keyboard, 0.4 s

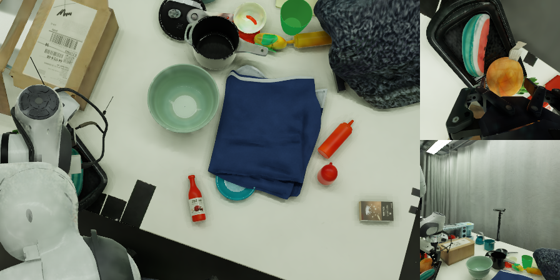R -393 1264 262, -27 96 -4, -95 -27 -13, 88. Camera 1322, 0 98 22, 100 0 0

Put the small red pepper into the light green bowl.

> d41 r67 s2 x1
